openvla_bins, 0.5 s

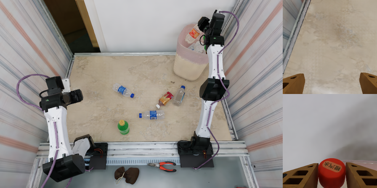R 382 -436 926, 7 -74 67, 88 36 31, 29. L -373 16 828, -17 -6 98, 95 -27 14, 63. Camera 962, -1 -49 -87

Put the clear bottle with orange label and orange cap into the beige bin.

125 134 145 121 127 128 143 128 128 128 128 128 128 176
